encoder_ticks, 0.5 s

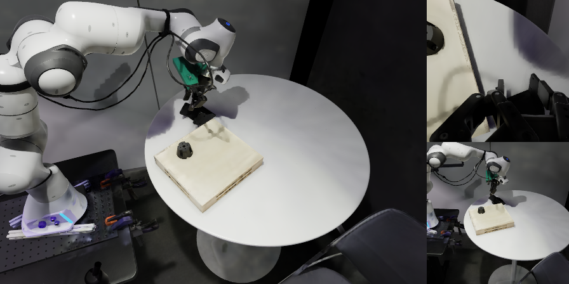R joints -11 21 22 -95 6 94 4, 542 135 146, -38 15 -91, -6 98 19, 46. Camera 341 -648 837, 24 61 -75, 93 -36 0
1925,2283,2302,968,2113,3121,2097,46

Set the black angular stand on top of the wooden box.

1977,2201,2334,840,2044,3334,2053,44
